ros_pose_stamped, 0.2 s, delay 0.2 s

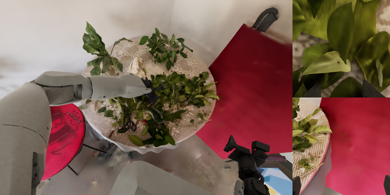R 447 -258 246, 94 -2 -34, -2 -100 1, 89. L 618 223 52, 26 -20 -95, -62 -79 0, 43. Base. Head 24 56. Camera 130 81 843, 51 21 -84, 40 -92 1
right_pose: {position: {x: 0.4467, y: -0.2584, z: 0.2456}, orientation: {x: 0.819, y: -0.006, z: 0.573, w: 0.011}}
right_gripper: {position: 0.0891}
left_pose: {position: {x: 0.6177, y: 0.2234, z: 0.0524}, orientation: {x: 0.932, y: -0.323, z: 0.156, w: 0.053}}
left_gripper: {position: 0.0433}
base: {forward: 0.0000, left: 0.0000, turn_left: 0.000}
head: {pan: 0.422, tilt: 0.986}

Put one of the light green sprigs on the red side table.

right_pose: {position: {x: 0.4467, y: -0.2585, z: 0.2457}, orientation: {x: 0.820, y: -0.006, z: 0.573, w: 0.011}}
left_gripper: {position: 0.0361}
